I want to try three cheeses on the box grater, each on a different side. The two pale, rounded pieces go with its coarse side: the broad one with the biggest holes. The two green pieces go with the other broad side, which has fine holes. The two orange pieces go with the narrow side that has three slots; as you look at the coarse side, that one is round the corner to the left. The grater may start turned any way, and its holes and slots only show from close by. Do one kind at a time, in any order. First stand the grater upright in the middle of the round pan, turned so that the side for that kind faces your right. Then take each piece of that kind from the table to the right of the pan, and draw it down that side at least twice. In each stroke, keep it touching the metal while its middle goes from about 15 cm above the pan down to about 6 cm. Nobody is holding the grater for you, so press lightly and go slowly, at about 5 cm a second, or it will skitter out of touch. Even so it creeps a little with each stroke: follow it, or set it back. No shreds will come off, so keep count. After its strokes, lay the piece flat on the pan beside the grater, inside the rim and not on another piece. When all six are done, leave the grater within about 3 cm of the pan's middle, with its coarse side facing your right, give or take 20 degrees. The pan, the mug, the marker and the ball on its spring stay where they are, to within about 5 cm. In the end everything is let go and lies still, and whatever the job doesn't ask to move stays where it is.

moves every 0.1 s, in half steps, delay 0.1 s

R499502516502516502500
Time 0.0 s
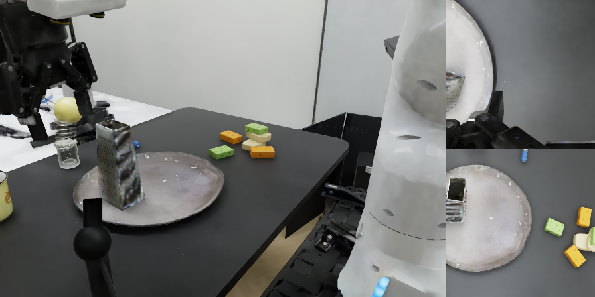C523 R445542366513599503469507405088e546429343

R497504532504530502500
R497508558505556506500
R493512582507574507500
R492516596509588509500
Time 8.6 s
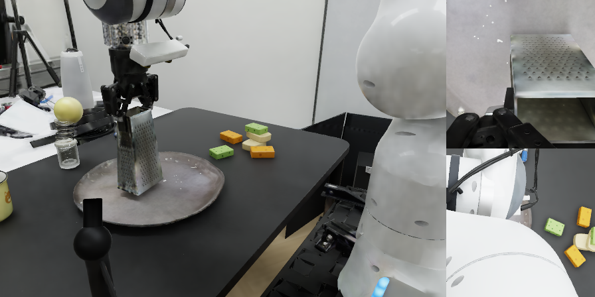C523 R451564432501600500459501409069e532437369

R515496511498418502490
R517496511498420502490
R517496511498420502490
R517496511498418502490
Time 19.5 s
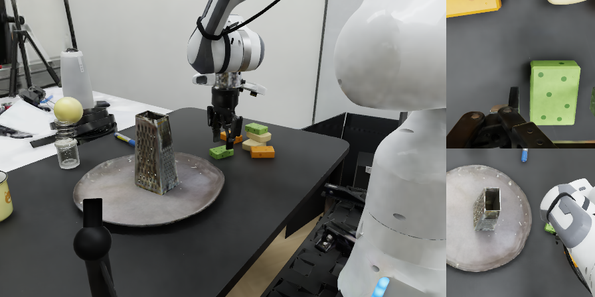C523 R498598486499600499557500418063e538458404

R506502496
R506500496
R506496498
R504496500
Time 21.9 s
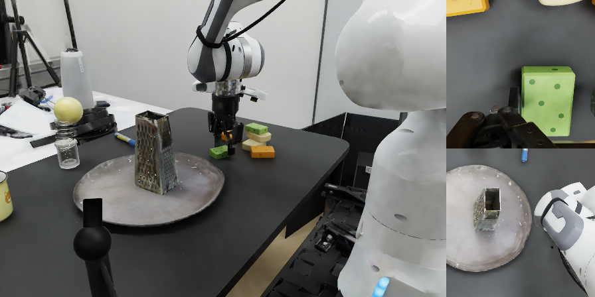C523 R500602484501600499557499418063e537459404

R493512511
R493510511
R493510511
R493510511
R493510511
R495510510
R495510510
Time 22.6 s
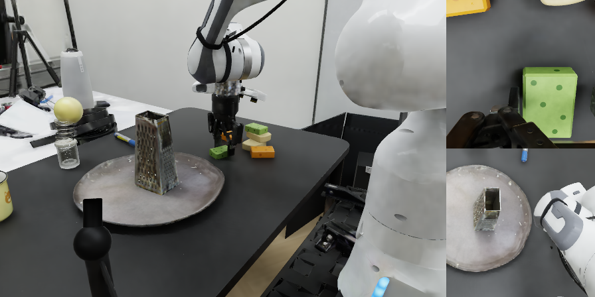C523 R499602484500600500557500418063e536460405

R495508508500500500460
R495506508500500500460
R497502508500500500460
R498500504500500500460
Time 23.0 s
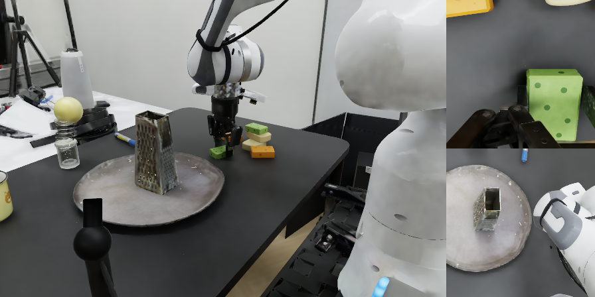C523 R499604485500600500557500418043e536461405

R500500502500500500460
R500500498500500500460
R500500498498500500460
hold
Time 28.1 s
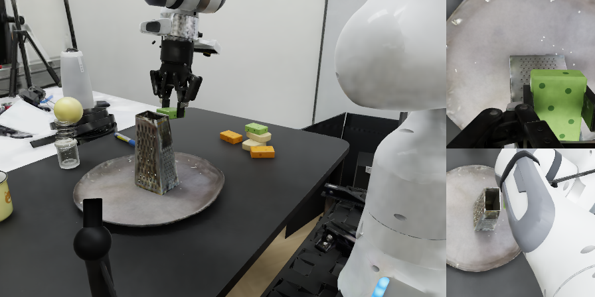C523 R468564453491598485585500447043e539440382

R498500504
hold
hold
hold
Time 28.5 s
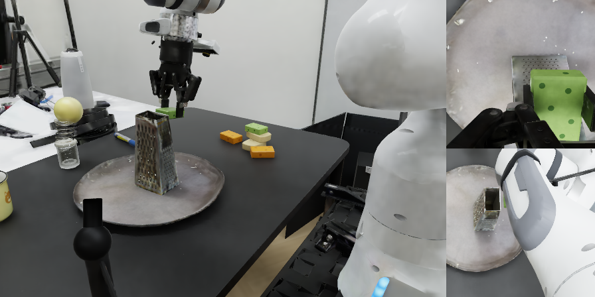C523 R467564453490598485585500447043e539440382

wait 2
R499504492
R495510488
R493514481
R492518477
R495514482
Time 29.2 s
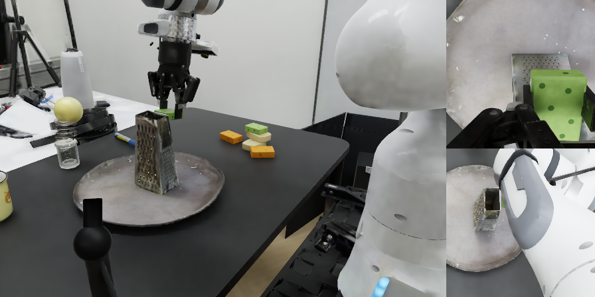C523 R466565452491598484586500448043e538441382

R499510486
R503506490
R505504492
R505504492
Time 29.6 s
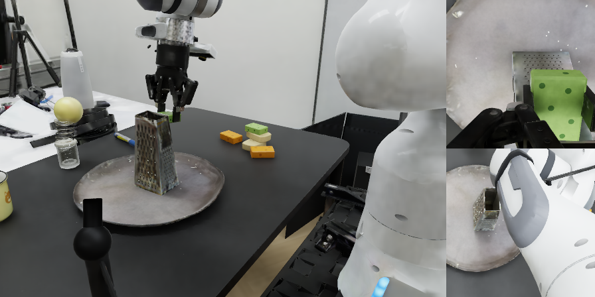C523 R466566451491598484586500449043e538441383

R503500492
R502508494
R500514496
R498522498
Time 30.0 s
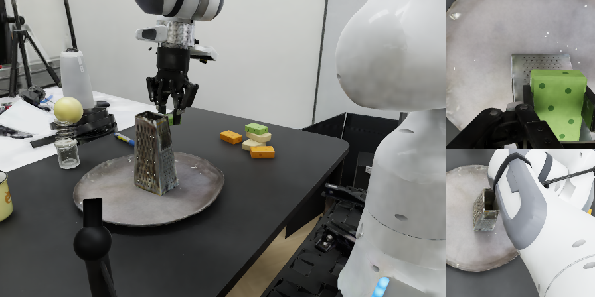C523 R466568451491598485585500447043e538441383

R498528500
R496534504
R494538505
R493540507
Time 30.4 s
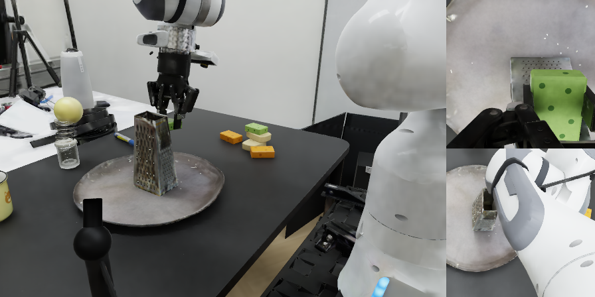C523 R466571450490598485585500447043e537442384

R493542507
R495542508
R495540510
R497540512
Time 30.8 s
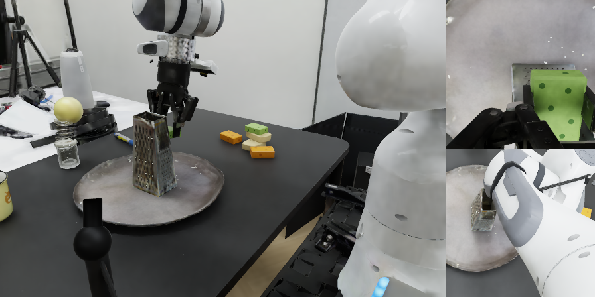C523 R465576450489598484584501446043e536444387

R497540512
R499540514502496496490
R499542514502496496490
R499542516502496496490
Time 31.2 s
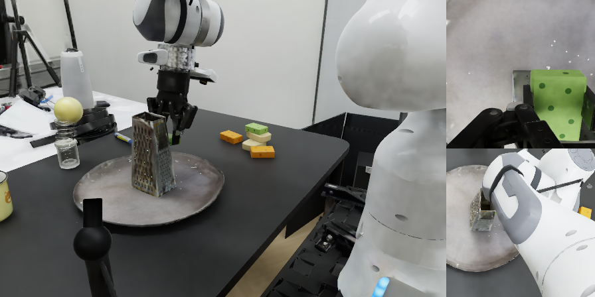C523 R465581449489598484584501446043e535446389

R499542518502496496490
R499542518502496496490
R498542520502496496490
R496542520502496496490
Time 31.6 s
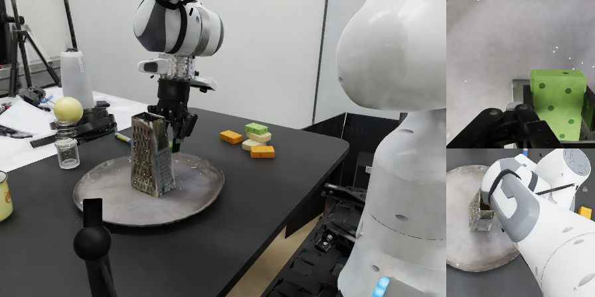C523 R465586449489598484584501446043e534448391

R496542522502496496490
R501534532502494496490
R507526541502494496490
R514490531502496496490
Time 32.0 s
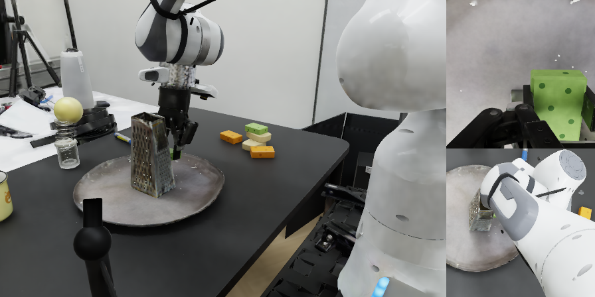C523 R465590450489598484584500446043e533450393

R517458517502494496490
R513416507502494496490
R512382501500494496490
R510366497500494496490
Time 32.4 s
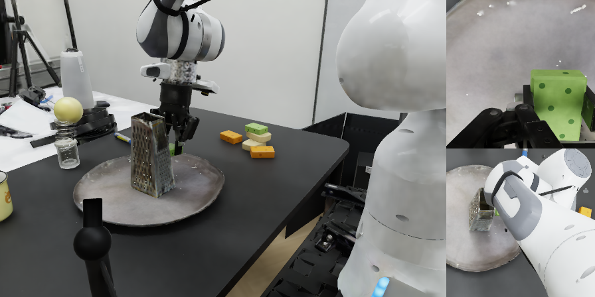C523 R466584452490598485584501446043e535447391

R509366491
R507396487
R505426482
R507460485
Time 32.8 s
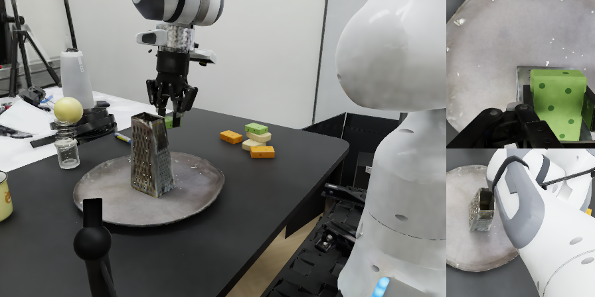C523 R465567452490599487585502448043e537441383

R509484489
R511494491
R511498493
R510496495
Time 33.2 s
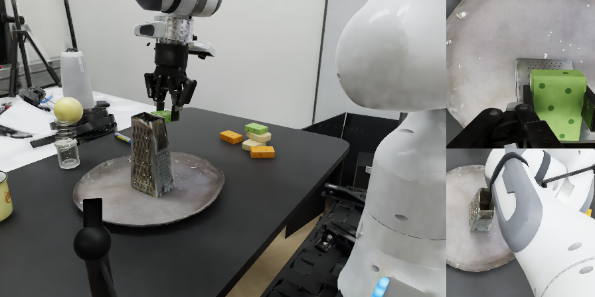C523 R465565451490599487585501448043e538440381

R508494497
R508494497
R504494498
R502494500
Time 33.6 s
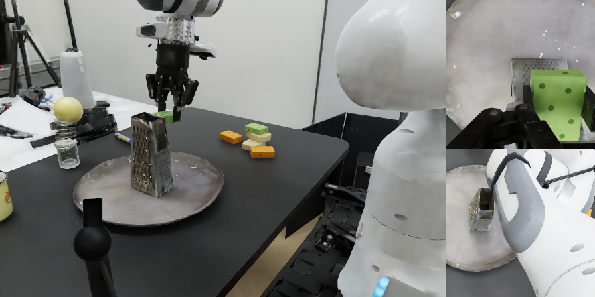C523 R466565450491598485585500447043e538440381

R498494502
R498496502
hold
hold
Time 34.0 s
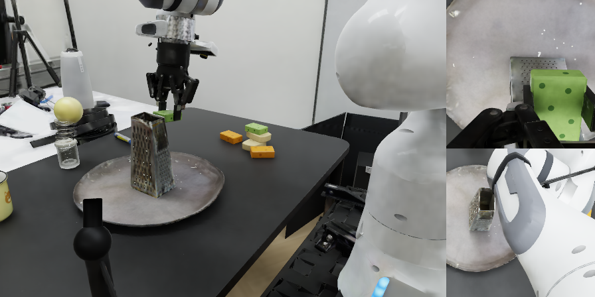C523 R466564450491598485585500448043e539440381

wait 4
R496506496
R493510489500502500490
R489512483
R488516479
R489518481
R493516483
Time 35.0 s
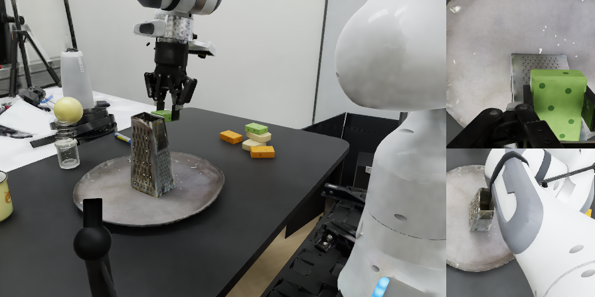C523 R465565449491598485585499448043e538440381

R495516490
R497514492
R496514494
R496514494
R494522496
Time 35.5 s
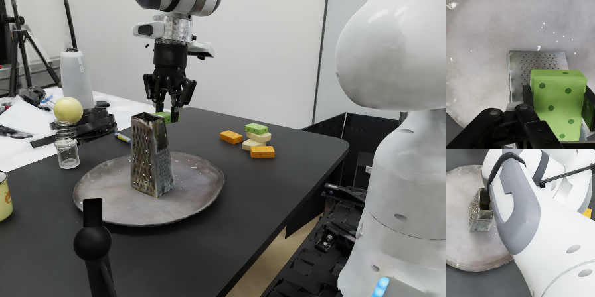C523 R465565447492598484585499448043e538440381

R494528500
R496534502
R498538506
R497538508
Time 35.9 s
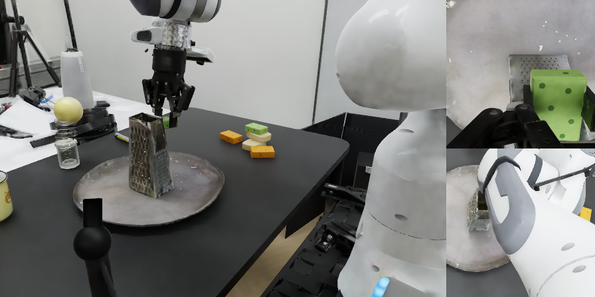C523 R464569447491598485585500447043e537441382

R497538510
R499538510
R499538512
R499538512
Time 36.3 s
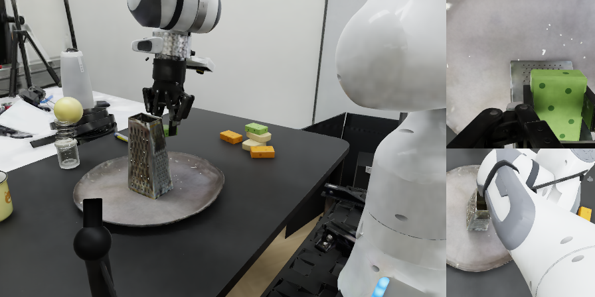C523 R464574447490598484584500446043e536443385

R499538512
R499536514
R499536514
R501538516
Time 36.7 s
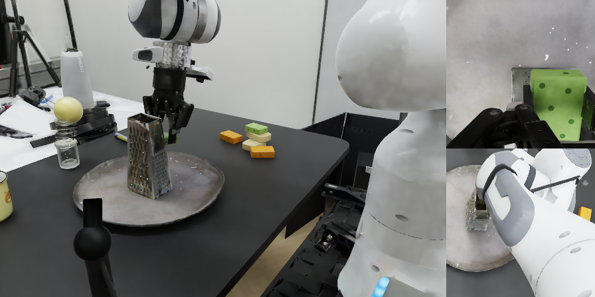C523 R463579446490598484584500446043e535445387

R501538516
R501538518
R499538518
R498538520
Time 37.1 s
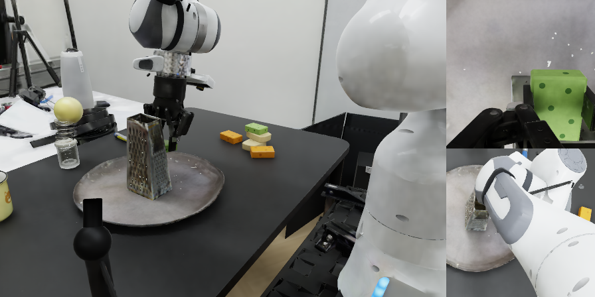C523 R463584446489598483584500445043e534447390

R496538520
R496538522
R496538524
R500530528
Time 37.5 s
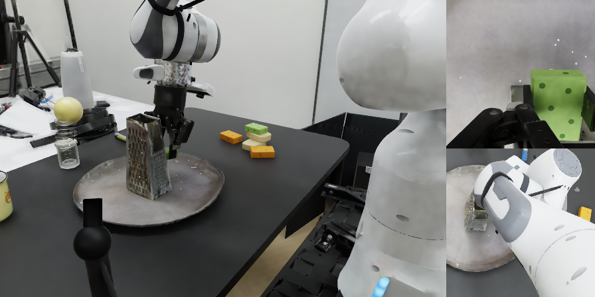C523 R463589446489598484584500446043e533449392

R503522534
R503514532
R508506529
R512500525
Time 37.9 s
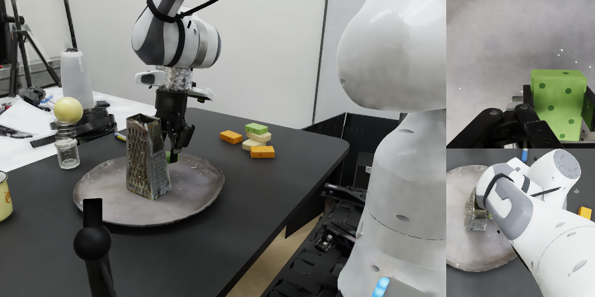C523 R464591448490598484583500445043e532451394

R516498521
R520494520
R522492520
R521492518
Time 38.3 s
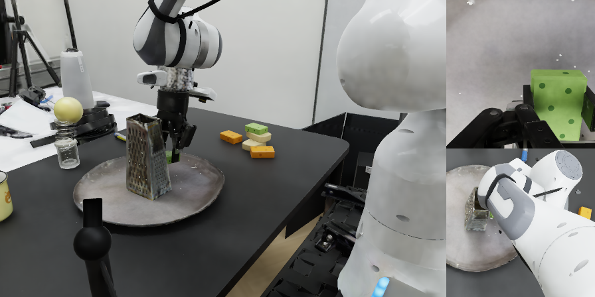C523 R465591449490598484583500444043e533451394

R517492515504496498490
R515492513504494498490
R513492511504494498490
R513492511504494498490
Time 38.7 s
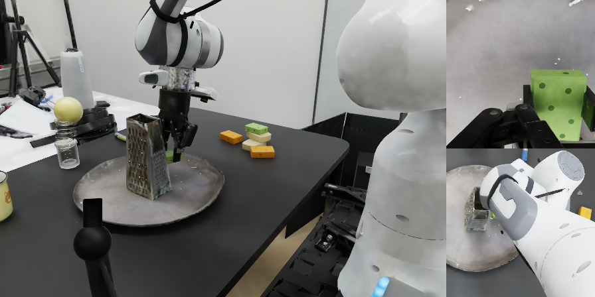C523 R465591450490598484583500444043e533451394

R513492511504494498490
R513492509504494498490
R509494507
R506496502
R504498498
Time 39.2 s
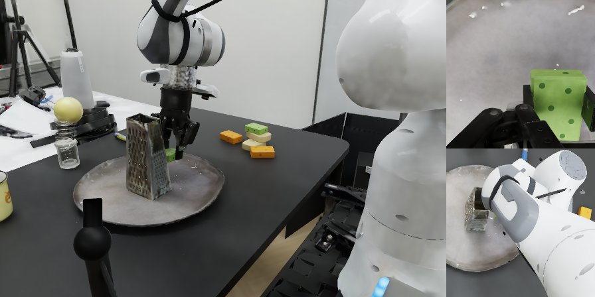C523 R466590451490599486584500446043e533450394

R502500496
R502502494
R502502496
hold
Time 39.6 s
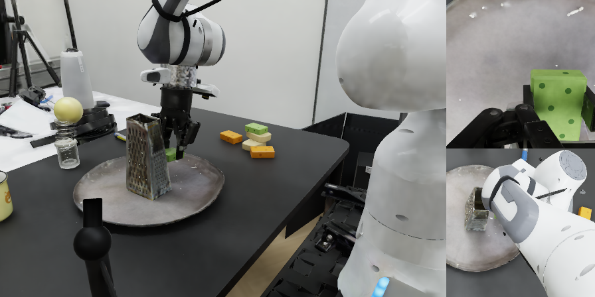C523 R467591451491599486584500446043e534450394

hold
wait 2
R516498497502512496490
R533498495505526492490
R561496487511550485490
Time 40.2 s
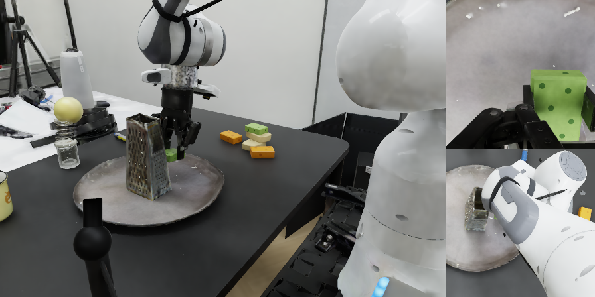C523 R469591451491599486583499444043e534449392

R582494479516570479490
R586492459518584479490
R579488442520590482490
R560486423515594487490
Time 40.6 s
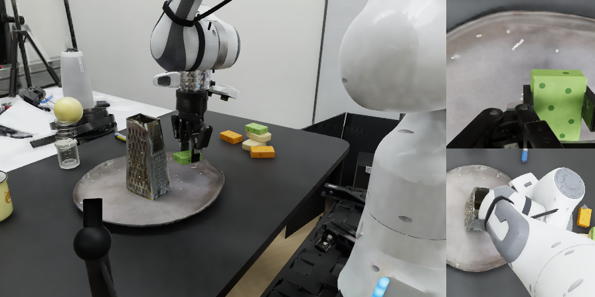C523 R481591448498600495557497418043e534444386

R544486407509596493490
R523486395506598496490
R509488392504600500490
R491490391504600500490
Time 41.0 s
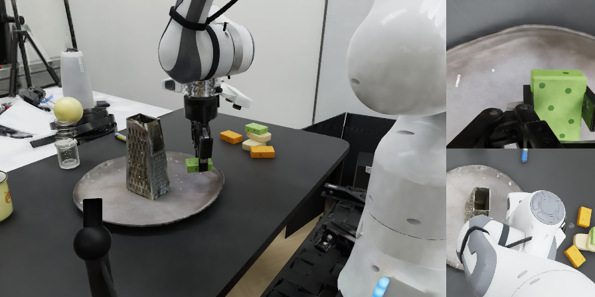C523 R487591434501600499513499401043e534439376

R477490392502602502490
R460492400502602502490
R447492409502602502490
R432496424502602502490
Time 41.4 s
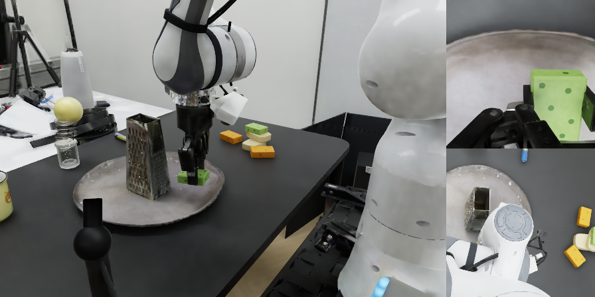C523 R483590418502600499465500406043e533436368

R419498435502602502490
R412506451502602502490
R409514463502600502490
R425536484502572502490
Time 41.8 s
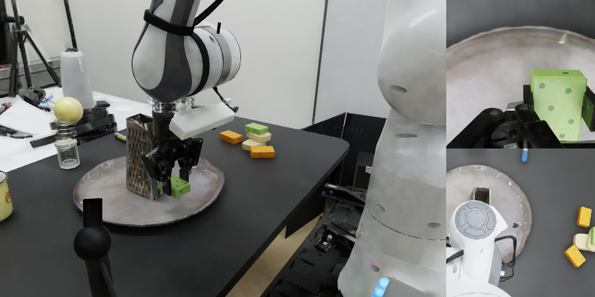C523 R472589407500600500425500434043e530436364

R442558499500544500490
R463568511500524500490
R475570516498516500490
R479564514498512500490
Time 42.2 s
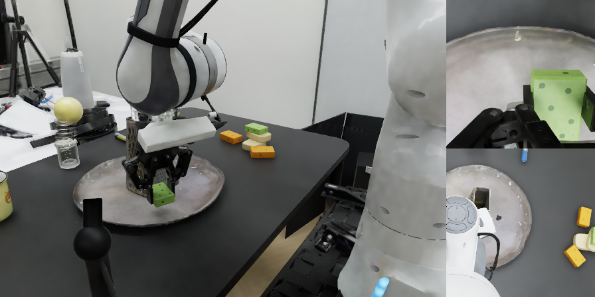C523 R468595406500600500416500445043e524438365

R479556512498510500490
R479540510500508500490
R479528508500508500490
R481518507500508500490
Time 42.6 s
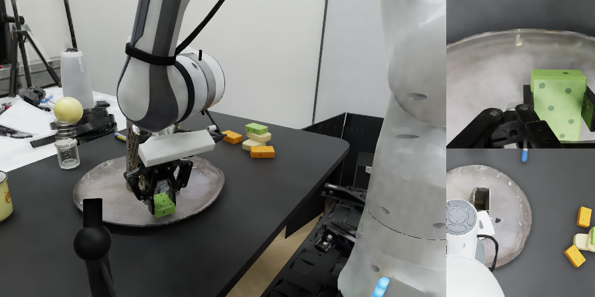C523 R468600406501600500416501446043e520441367

R481514507500508502490
R481514507500508502490
R481514507500508500490
R484514505498508500490
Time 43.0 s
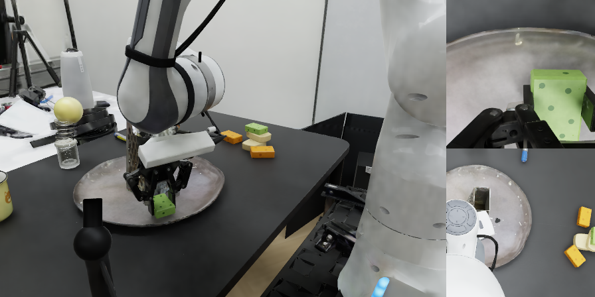C523 R467600406500600500415500447043e519442368

R486514505498506500490
R488512503500504500514
R492508501500502500514
R496502498500502500514
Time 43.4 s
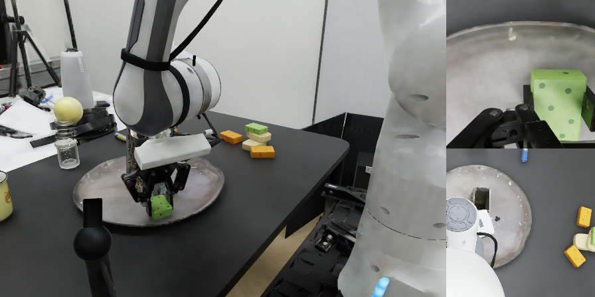C523 R466602407500600500414500449048e518443368

R498498500500500500509
R502496500
R504496500
R504498500
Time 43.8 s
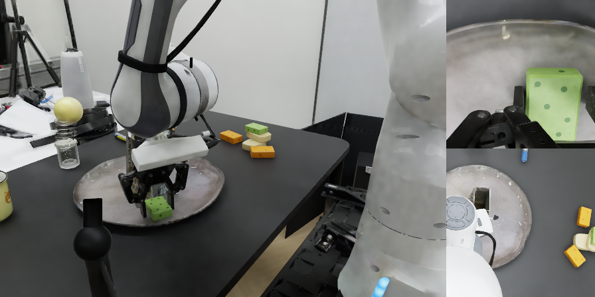C523 R465602407500600500414500449057e517444369

R504498500
R504498500
R504498500
R504498498
R504498498
R504498498
R504498498
R504498498
R504498498
R504498498
R504498498
R502496498
R502496500
R502496500
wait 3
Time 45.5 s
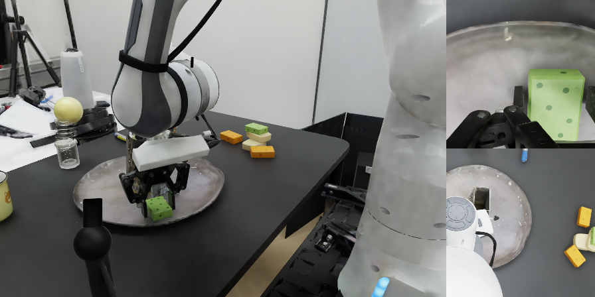C523 R465602407500600500414500449057e518443368

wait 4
R500484500
R502468498
R512440499500498500500
R524416498500494500500
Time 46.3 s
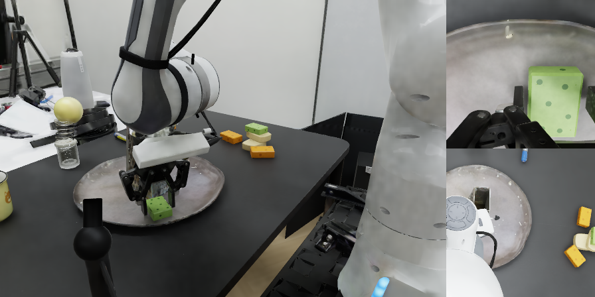C523 R465599407500600500414500449057e521441367

R559418509500466500500
R593430518500440500500
R615454541500420500500
R624472560500412498500
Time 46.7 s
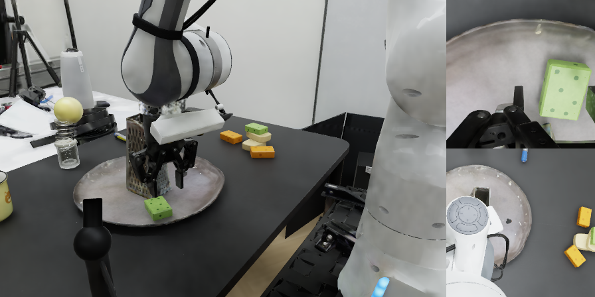C523 R475589410500600500429500430057e530436364

R607484587500410498500
R588492607500408500500
R558496629500406500500
R536500645498406500500
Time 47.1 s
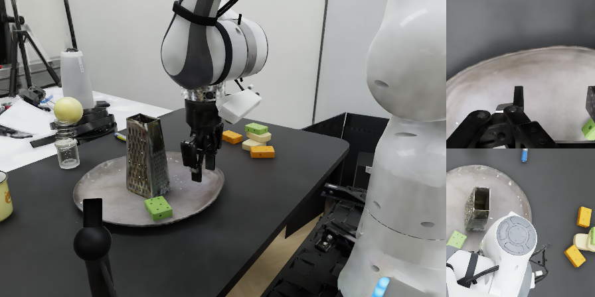C523 R492587424500600501469501405057e538434366

R523500658498436500507
R521504664496464500507
R529506667496504500505
R539506668496530502500
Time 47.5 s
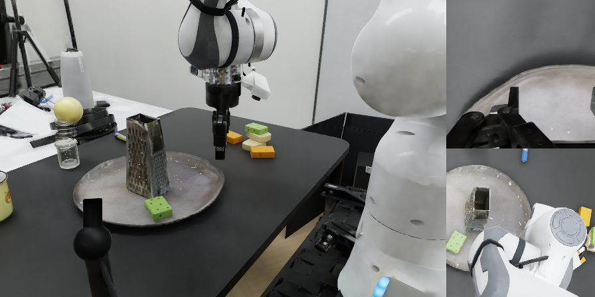C523 R500583446501600501494501400064e540436373

R548504670496546502500
R552502671496554502500
R554502673496560502500
R552502675496564502500
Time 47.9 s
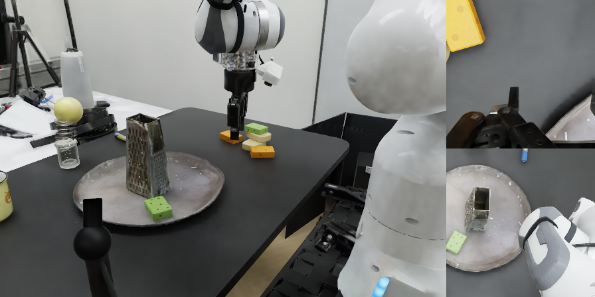C523 R511580469500600501471501404064e540440382

R550504675496564502500
R550506677496564500500
R543524664496558500500
R536542653496552500500
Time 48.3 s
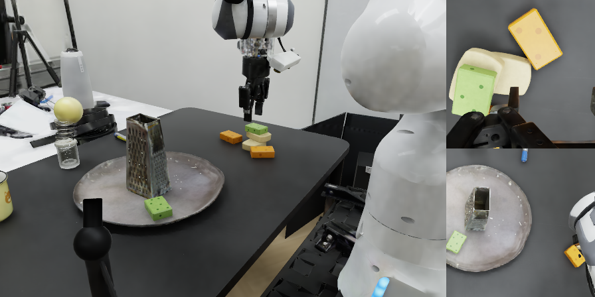C523 R522576492500600500444500417064e540447392

R519560618498538502500
R505572589498524502500
R493572556498514502500
R485566531498510502500
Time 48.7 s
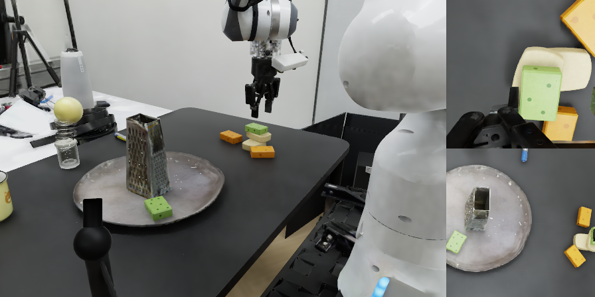C523 R528582504501600500434500425064e539455401

R482548523498508502500
R480532520500508502500
R480522522502508504500
R480518522502508504500
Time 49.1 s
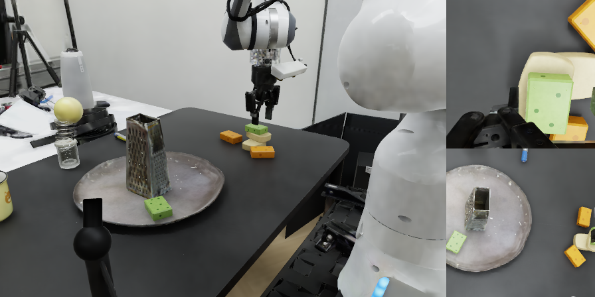C523 R528586504502600499434500425064e538458404

R480518520502508504500
R480520520502508504500
R485520517500506502500
R491516515
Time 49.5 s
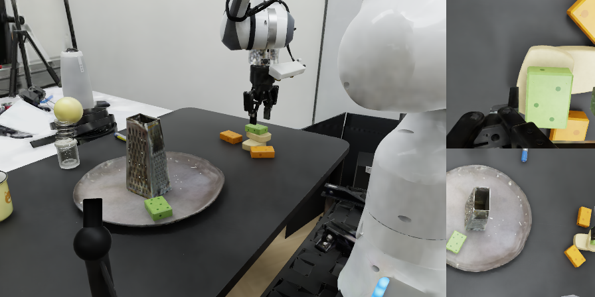C523 R526587505500600499432499426064e538459405

R497510510
R500502506
hold
R500494498
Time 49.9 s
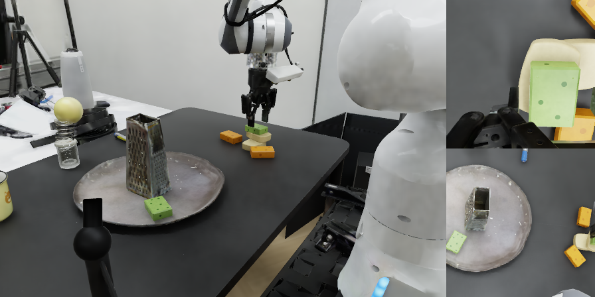C523 R525589507500600499431499427064e537461406

R500494496
R500496494
R500496494
R500496494
R500496494
R500496494
R500496494
R500496494
R500496494
R500496496
